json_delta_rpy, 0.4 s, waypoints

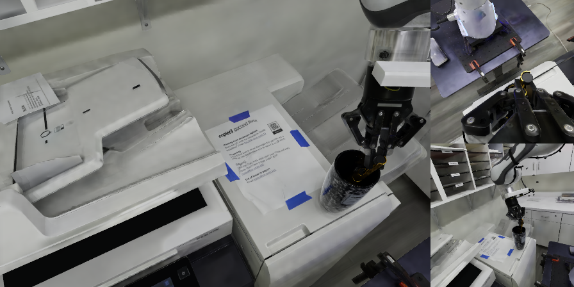R 343 -64 201, -50 33 -80, 56 83 -1, 14. Camera 235 333 692, 48 -30 -82, -53 -85 0

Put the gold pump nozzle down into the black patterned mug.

{"arm": {"position": {"x": 5.3, "y": -3.9, "z": -39.3}, "rotation": {"roll": -0.3, "pitch": -1.2, "yaw": -0.4}, "grip": 0.00}}
